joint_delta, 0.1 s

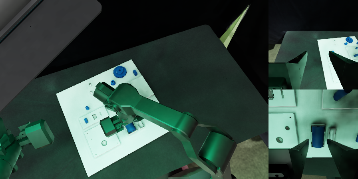R joints 33 117 92 -65 0 26, 324 -41 60, 0 0 -100, 12 -99 0, 42. L joints -1 71 74 -45 -1 -1, 353 243 282, 75 -1 -66, 0 -100 1, 50. Camera 131 -8 757, 41 -14 -90, -36 -93 -2

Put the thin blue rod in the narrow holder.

R499497516480498500501 L500500500500500500499
